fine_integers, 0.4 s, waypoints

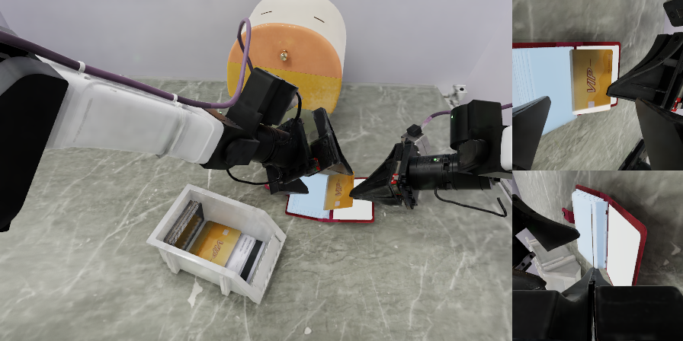R 343 -210 50, 39 74 -55, -13 -55 -83, 0. L 357 -147 68, 36 -74 -57, -15 -65 74, 91. Camera -14 -20 501, 66 -1 -75, 1 -100 3
34261,-21038,5035,-21435,3721,-3637,26,35746,-14718,6824,22276,206,4997,9117

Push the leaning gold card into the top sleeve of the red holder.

34309,-20493,4657,-21527,3640,-3567,0,35740,-14713,6815,22263,210,4992,9156
